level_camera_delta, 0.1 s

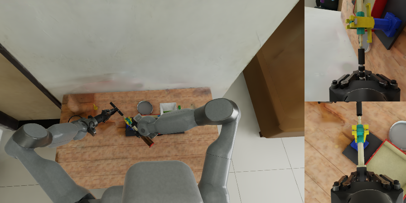R -74 1159 361, -20 96 19, 72 1 70, 25. L -231 1164 515, 66 42 63, -30 91 -29, 15. Camera 1272, 0 90 44, 100 0 0

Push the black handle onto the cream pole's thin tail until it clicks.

R500500500500500500475 L501499498500500500485
